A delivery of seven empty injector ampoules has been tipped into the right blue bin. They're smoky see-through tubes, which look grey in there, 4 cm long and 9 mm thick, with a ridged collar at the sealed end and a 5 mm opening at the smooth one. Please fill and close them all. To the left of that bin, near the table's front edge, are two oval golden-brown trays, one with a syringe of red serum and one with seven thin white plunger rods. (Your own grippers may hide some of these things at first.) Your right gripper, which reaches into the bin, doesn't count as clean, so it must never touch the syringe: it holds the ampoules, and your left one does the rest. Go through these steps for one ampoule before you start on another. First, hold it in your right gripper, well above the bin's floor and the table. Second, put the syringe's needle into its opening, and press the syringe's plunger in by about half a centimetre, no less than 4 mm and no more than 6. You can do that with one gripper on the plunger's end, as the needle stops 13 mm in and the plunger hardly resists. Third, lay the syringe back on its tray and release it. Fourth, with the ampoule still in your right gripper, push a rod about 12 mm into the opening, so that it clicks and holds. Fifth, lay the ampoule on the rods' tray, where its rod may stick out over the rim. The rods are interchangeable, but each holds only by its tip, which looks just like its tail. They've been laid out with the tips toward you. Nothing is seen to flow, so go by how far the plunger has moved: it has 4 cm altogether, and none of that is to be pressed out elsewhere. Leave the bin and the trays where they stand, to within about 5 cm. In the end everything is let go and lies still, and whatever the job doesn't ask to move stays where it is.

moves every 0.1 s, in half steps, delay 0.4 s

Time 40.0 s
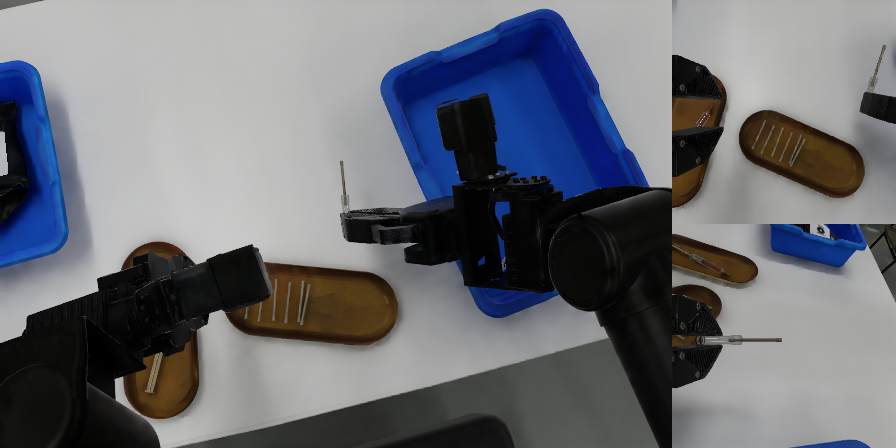C579 R504733292444580520582551526008e576654217 L460721274510597520548513413026e423643193

R507574442475512472493 L478620440476424499500e647536503
R495538478489504494493e511498533 L493596456484454499500e600516510
R495518497e526498530 L510564482493480496500
R510512500 L504536493498494500500
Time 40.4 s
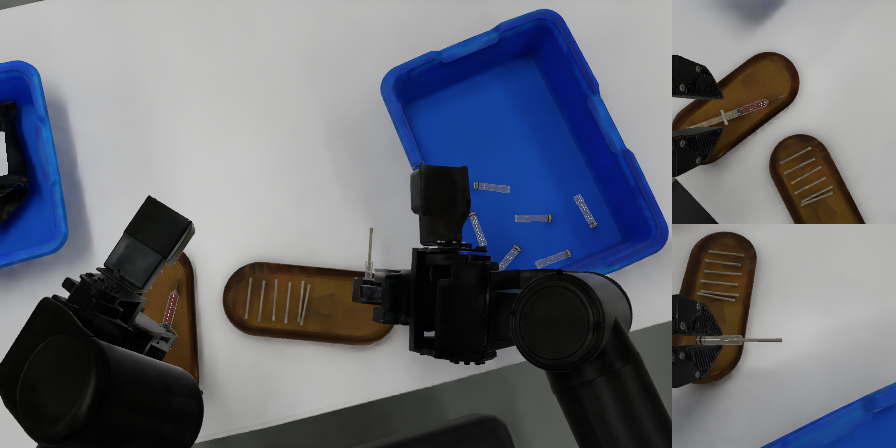C579 R510747275480597510598520496008e570656209 L449734266500600508591503459026e440651193

R507508497 L498522498
R501502496498500500514 L500512500
R503502497498500498508e530496523 L498508498
R503500497498500498505e530496521 L498504500
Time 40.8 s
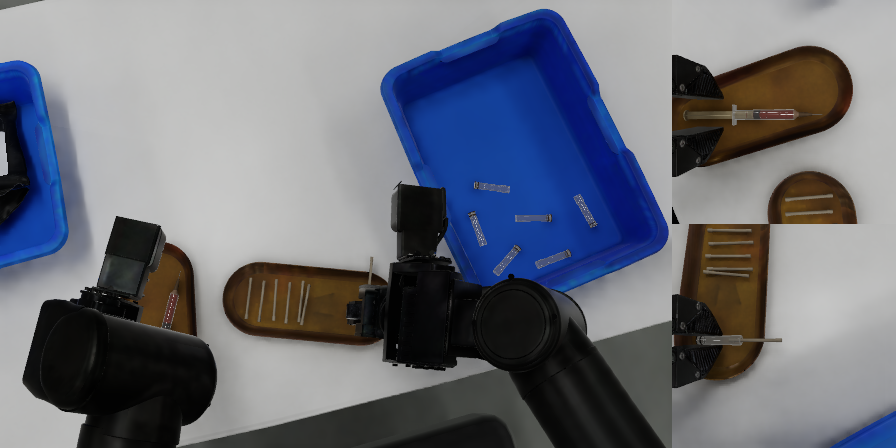C579 R510753273483598507598518494008e570655213 L447749260500600500598500478026e456655194

R513504497
R507502495
R504502493
R501500494
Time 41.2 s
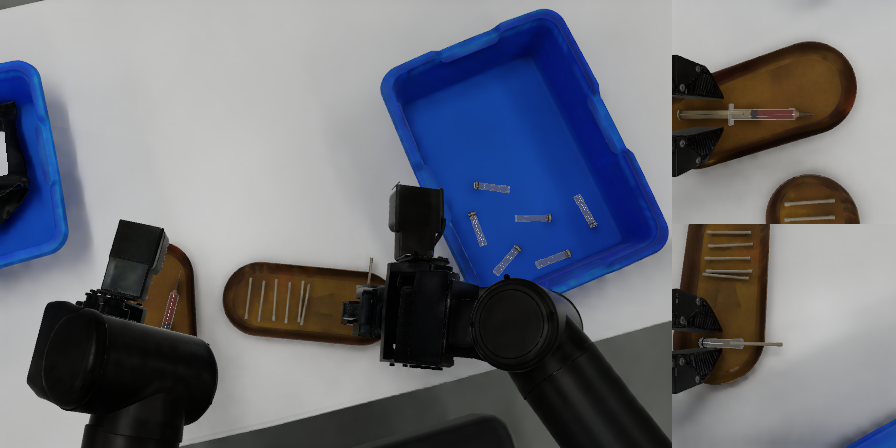C579 R509753273482598507598518494015e572655215 L448750260500600500598500478026e457655194

R502500498
hold
hold
hold
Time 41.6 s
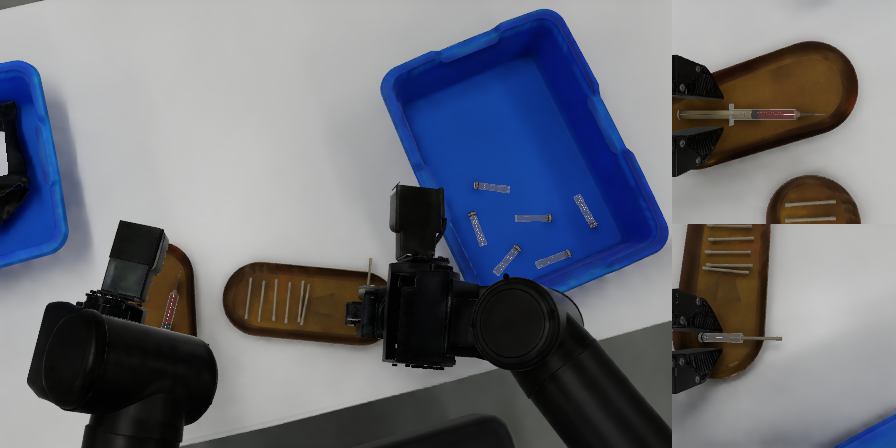C579 R509753272483598506598517494015e573655216 L448750259500600500598500478026e457655194

hold
R500482500
R500464500 L500502500500498500500
R502420502504492501500 L500508498
